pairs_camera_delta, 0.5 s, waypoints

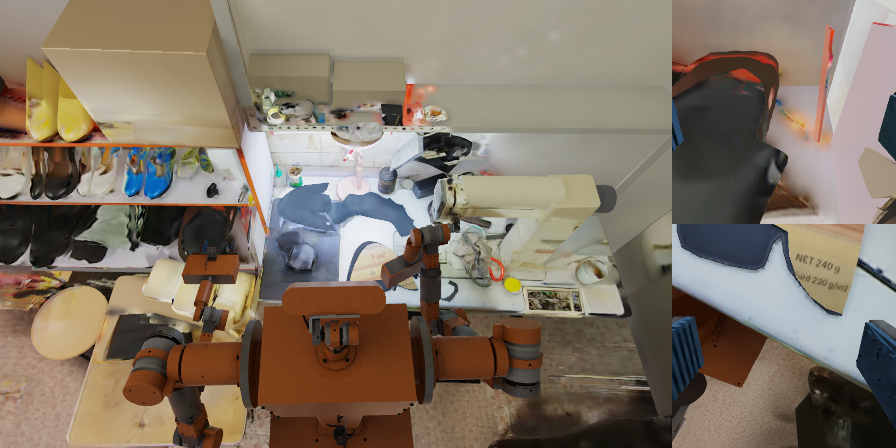R 214 177 1288, 4 50 86, 89 -42 20, 72. L -392 69 1381, 0 -64 77, 100 0 1, 88. Camera 1323, -1 -49 -87

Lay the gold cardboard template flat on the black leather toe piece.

done
